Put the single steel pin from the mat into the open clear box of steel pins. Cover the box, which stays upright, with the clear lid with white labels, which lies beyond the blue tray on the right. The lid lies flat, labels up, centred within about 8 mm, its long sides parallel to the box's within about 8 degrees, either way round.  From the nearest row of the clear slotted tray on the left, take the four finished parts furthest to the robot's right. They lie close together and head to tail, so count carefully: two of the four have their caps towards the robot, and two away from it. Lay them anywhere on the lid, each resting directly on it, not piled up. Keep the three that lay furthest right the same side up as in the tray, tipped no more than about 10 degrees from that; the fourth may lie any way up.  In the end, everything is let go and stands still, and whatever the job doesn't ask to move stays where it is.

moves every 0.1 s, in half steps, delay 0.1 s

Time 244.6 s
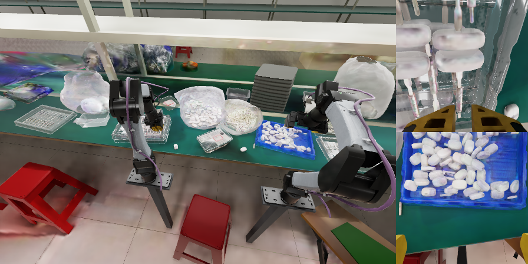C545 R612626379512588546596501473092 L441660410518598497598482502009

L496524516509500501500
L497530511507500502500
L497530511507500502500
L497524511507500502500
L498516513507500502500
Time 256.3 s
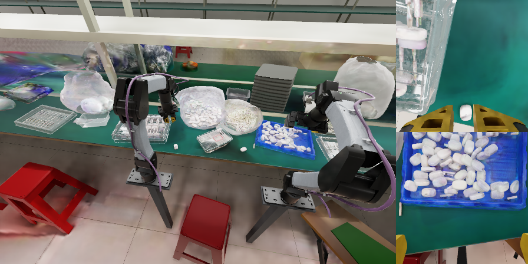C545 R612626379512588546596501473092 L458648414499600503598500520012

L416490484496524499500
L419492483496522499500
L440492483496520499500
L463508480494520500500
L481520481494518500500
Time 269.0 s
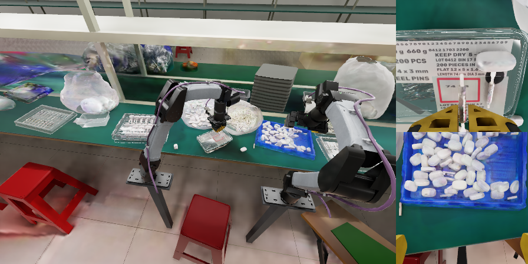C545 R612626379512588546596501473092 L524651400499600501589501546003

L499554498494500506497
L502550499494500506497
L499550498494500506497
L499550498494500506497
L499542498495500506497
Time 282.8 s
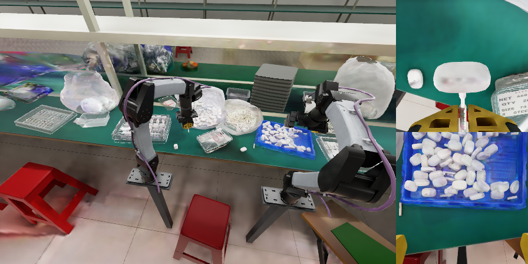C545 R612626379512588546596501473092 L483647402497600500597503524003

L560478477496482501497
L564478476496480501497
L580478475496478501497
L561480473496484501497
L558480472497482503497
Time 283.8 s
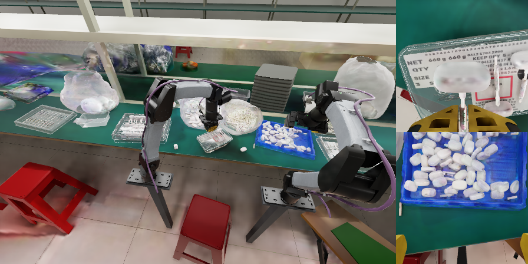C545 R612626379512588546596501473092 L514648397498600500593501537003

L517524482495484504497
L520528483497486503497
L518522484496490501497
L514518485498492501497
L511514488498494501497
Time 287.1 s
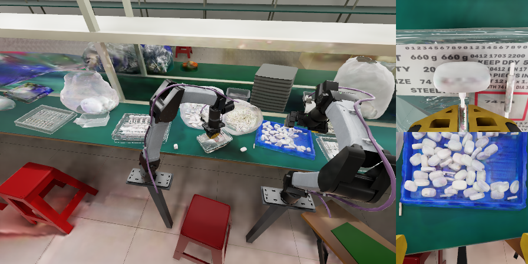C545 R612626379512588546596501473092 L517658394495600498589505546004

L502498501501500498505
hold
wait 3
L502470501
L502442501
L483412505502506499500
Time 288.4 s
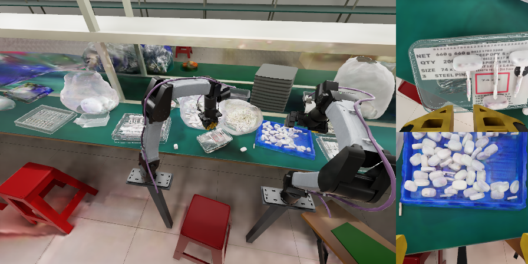C545 R612626379512588546596501473092 L512644397499600500591501542011

L416506501495516506500
L416504505499518502500
L403502511501518502500
L426496512502516499500
L431496515503518497500
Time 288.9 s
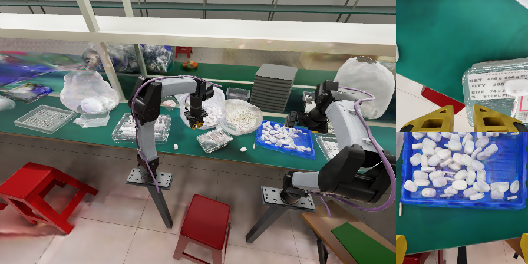C545 R612626379512588546596501473092 L493644399495600497593505536011

L427502514504520499500
L410506515502518499500
L434502516505516496500
L436500517505518496500
L431502519505520496500
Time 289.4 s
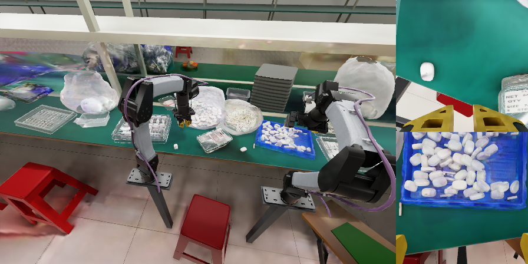C545 R612626379512588546596501473092 L478644402495600496595506530011

L415504522506518498500
L434504518508516498500
L436504517508520498500
L431504521508520498500
L413504525508520498500
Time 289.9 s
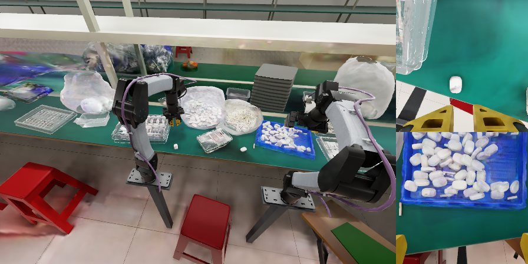C545 R612626379512588546596501473092 L466645404496600496597505524011

L433504519508516498500
L436504517508520500500
L431504519508522500500
L415506522508520500500
L431506519506516500500
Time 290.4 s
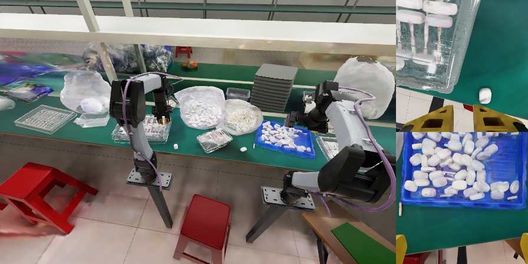C545 R612626379512588546596501473092 L449645408497600496598504518011

L433508521506520500500
L429508522506522500500
L418510527507520502500
L429510528505516503500
L453524529507518502500
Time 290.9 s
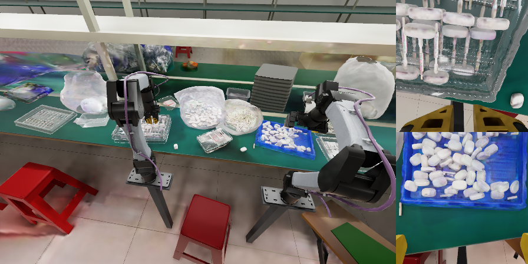C545 R612626379512588546596501473092 L434646409498600496599503512011

L469532528509518501500
L476538524507516504500
L480542517505512503500
L482544510503508503500
L482540510502506501500
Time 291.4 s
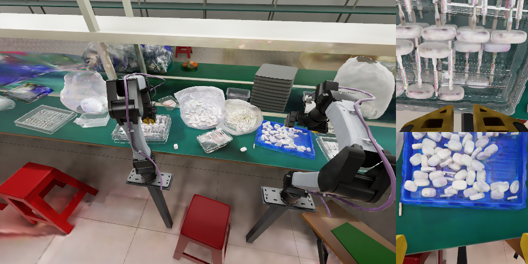C545 R612626379512588546596501473092 L430650412498600499600502504011

L482536510503506503500
L482536510503506503500
L483536507
L483534507
L485528507
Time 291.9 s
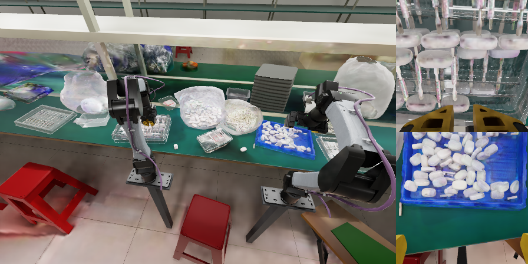C545 R612626379512588546596501473092 L429653413498600500600502501011

L487522506
L489520504
L488518502
L490516501
L494510502
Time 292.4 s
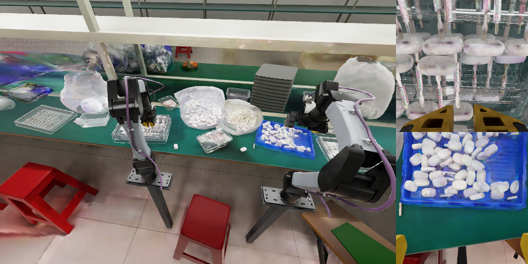C545 R612626379512588546596501473092 L428656413498600500600502501011

L497504503
hold
hold
hold
hold
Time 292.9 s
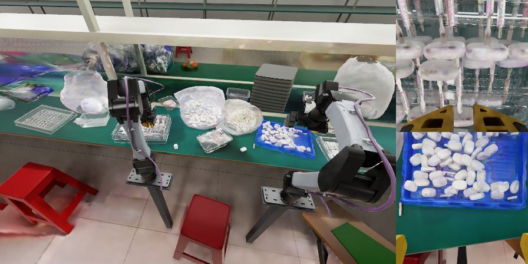C545 R612626379512588546596501473092 L427657414497600501600503500011

L497512497498504501500
L497522497498506501500
L497524497
L498522501
L497518505
L497518505
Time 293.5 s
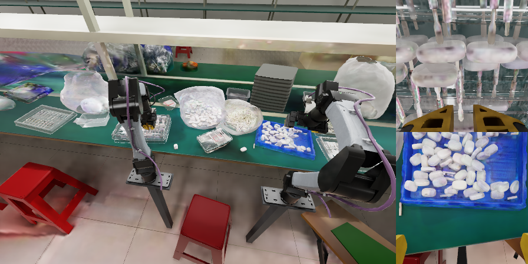C545 R612626379512588546596501473092 L427660413498600499600502498011

L497518503
L499518502
L499518504
L499514504
L499508504
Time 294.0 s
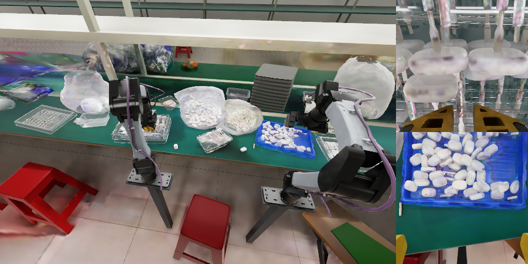C545 R612626379512588546596501473092 L427664413497600500600503498011

L499504502
L500504500
L500504500
L500504500
L500504500
L500504500
L500504500
L500504500
L500504500
L500504500
L500504500
hold
L500504500500500500489
L500504500500500500489
L502504499
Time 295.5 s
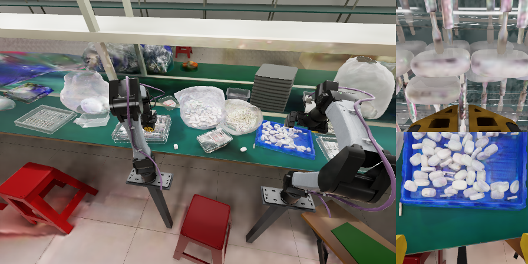C545 R612626379512588546596501473092 L427664413497600500600503498004

L502504499
L502504499
L502504499
L502504499
L502504499
L502504499
L502504499
L502504499
L502504499
L502504499
L502504499
L502504499
L506500498
L508494500
L508474500
L508452500
L507430502
L507408502501498498497
L518386497501492498497
L527372485499486498497
L556392470499482498497
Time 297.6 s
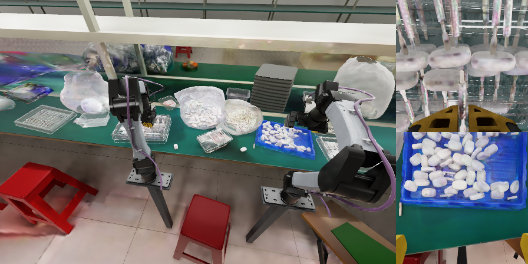C545 R612626379512588546596501473092 L426656416496600501600504499003

L581420458497482497497
L595448450495482497497
L595462448495478497497
L592472445495476497497
L590474445495474497497
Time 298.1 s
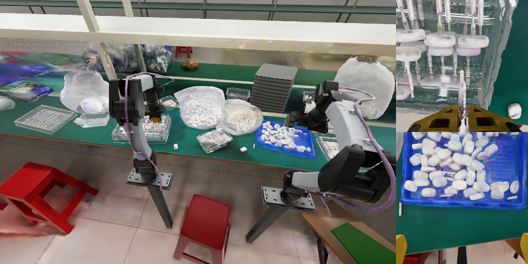C545 R612626379512588546596501473092 L441648413496600502600504505003

L589474448495474497497
L587474450498474499497
L587474448498474499497
L585474449498472499497
L583472449498472499497
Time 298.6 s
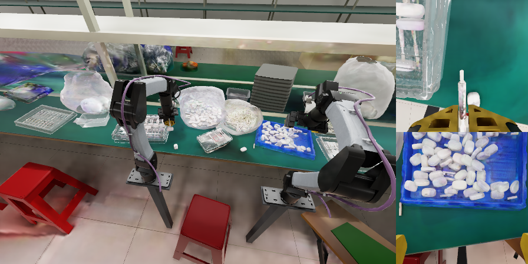C545 R612626379512588546596501473092 L460648407496600501599504512003

L580474453498472499497
L580474453498472499497
L581474456498472499497
L582474462498472499497
L586474467498472499497
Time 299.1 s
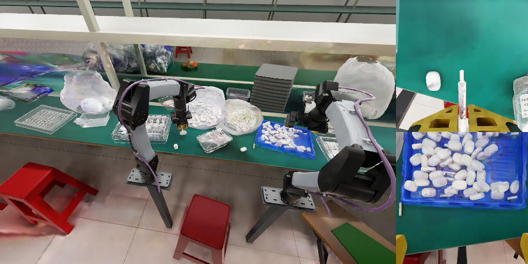C545 R612626379512588546596501473092 L478648400496600500598503522003

L586474467498472499497
L586474467498474499497
L586474465498474499497
L586474465496474499497
L583474464496474501497
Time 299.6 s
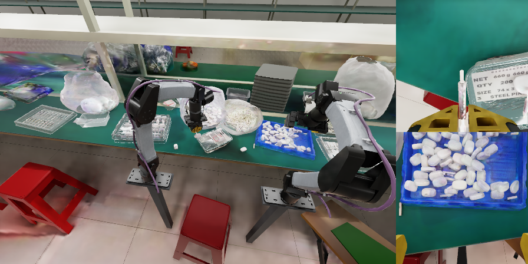C545 R612626379512588546596501473092 L496648395497600500595503531003

L554474471496478501497
L532494474494480502497
L514508477494480502497
L515518481494482502497
L517524482496484501497
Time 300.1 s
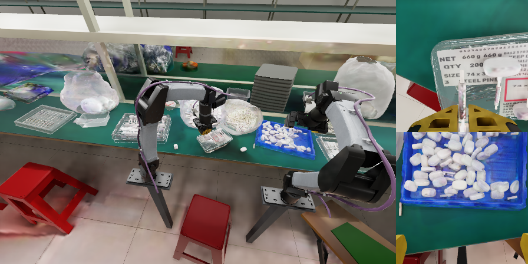C545 R612626379512588546596501473092 L506650393497600500591503540003

L517516482498490501497
L514512485498492499497
L509508489499494498497
L505510490
L505510488
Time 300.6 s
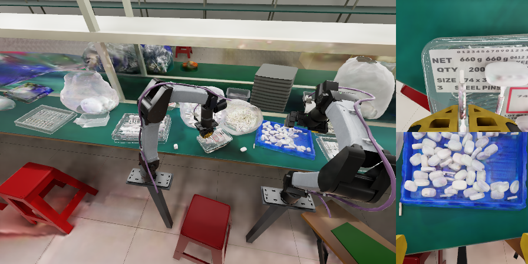C545 R612626379512588546596501473092 L508655391496600499590504544003

L505510490
L507510489
L505506490
L507500489
L505494490
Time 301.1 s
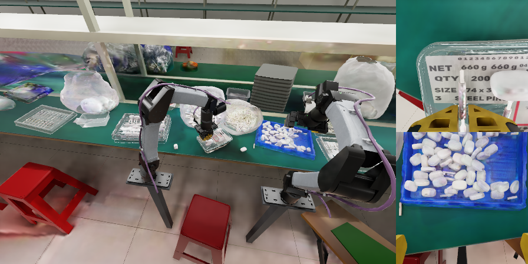C545 R612626379512588546596501473092 L507658391496600499589504545003

L505492490
L505492488
L503492489
L503492489
L501492491
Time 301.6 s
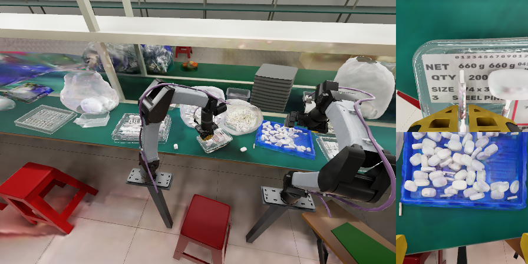C545 R612626379512588546596501473092 L508659391497600499589503545003

L500492494
L498492494
L499492496
L499492496
L501492498
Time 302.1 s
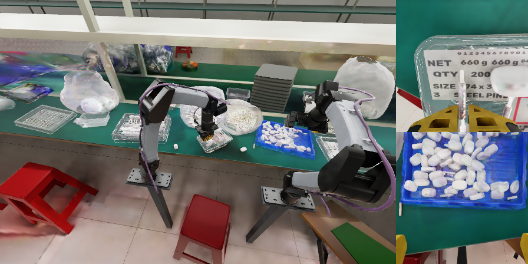C545 R612626379512588546596501473092 L508659390496600499589504546003

L502494499
L502496499
hold
hold
hold
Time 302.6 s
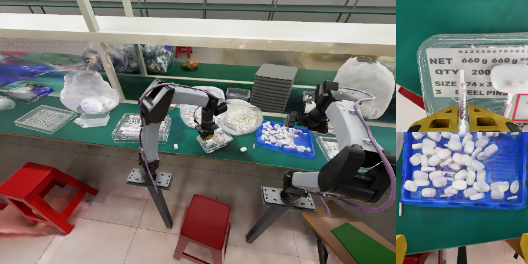C545 R612626379512588546596501473092 L508658390495600499589505546003

L500498500499500498514
L500498500500500500508
L500500500500500500505
hold
hold
hold
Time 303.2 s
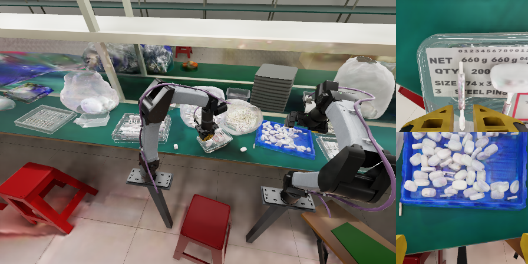C545 R612626379512588546596501473092 L508658390496600498589505546012

hold
L500474500
L501448502
L504418501515498500506
L503402497530498501506
L514396485541496504540
L526388488550494506539
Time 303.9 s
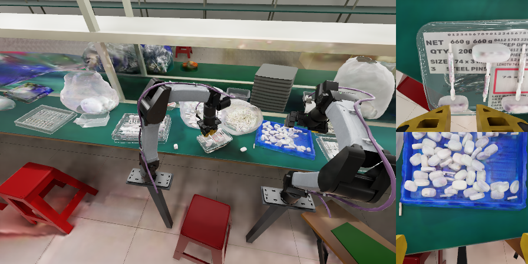C545 R612626379512588546596501473092 L512648389497600504589501545025

L534390496556490504540
L534394500556486506540
L509430510542484508529
L493466519528484510510
L478502524517486514500
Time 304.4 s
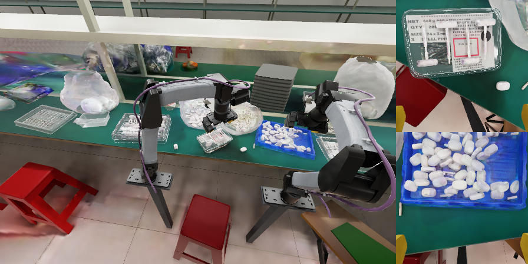C545 R612626379512588546596501473092 L522627383501595530589485543092

L480512525512490513500
L486508523511494509500
L489506520511496507500
L491508517508496506500
L493508512504496505500
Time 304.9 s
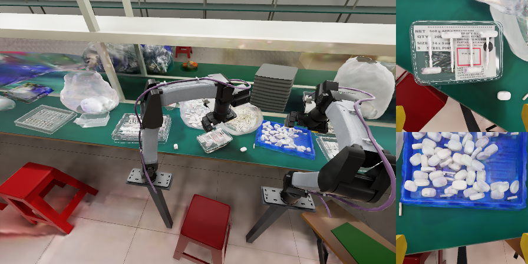C545 R612626379512588546596501473092 L521627385496594535588487545092

L494508508
L495508504
L496504501
hold
hold
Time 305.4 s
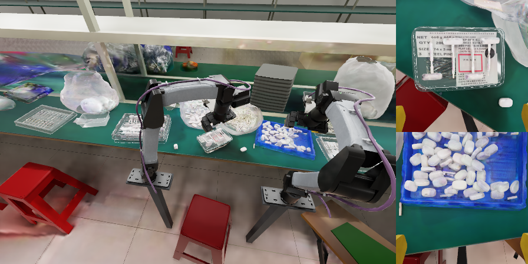C545 R612626379512588546596501473092 L520629386494593536588488547092

hold
hold
hold
hold
hold
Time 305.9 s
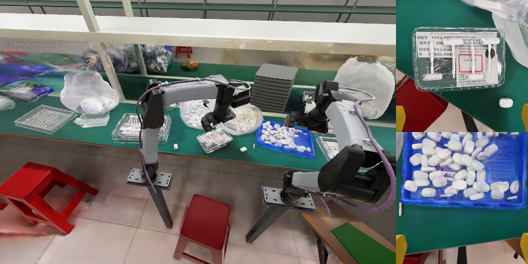C545 R612626379512588546596501473092 L520629386494593536588488547092

hold
hold
hold
hold
hold
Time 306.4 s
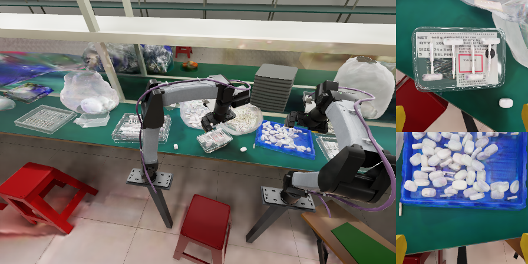C545 R612626379512588546596501473092 L520629386494593536588488547092

hold
hold
hold
hold
hold
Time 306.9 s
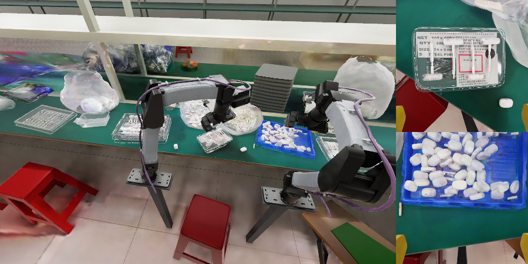C545 R612626379512588546596501473092 L520629386494593536588488547092

done
